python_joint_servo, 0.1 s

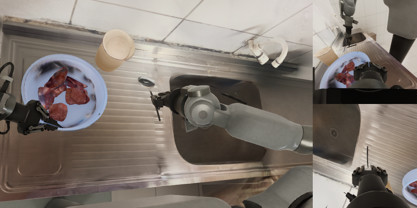R joints 46 26 -103 127 -54 29 -57, 411 -240 183, 39 -6 -92, -31 93 -20, 31. L joints 150 20 -85 -111 -37 -16 42, 285 95 209, -16 -81 -57, -95 29 -14, 5. Camera 139 213 1020, 25 -46 -85, -7 -89 46
right.servo_j([0.810, 0.461, -1.804, 2.223, -0.947, 0.498, -0.997])
right.gripper.move(0.031)
left.servo_j([2.617, 0.356, -1.476, -1.941, -0.641, -0.280, 0.730])
left.gripper.move(0.005)

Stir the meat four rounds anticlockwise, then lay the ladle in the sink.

right.servo_j([0.818, 0.485, -1.834, 2.212, -0.952, 0.478, -0.986])
right.gripper.move(0.030)
left.gripper.move(0.000)
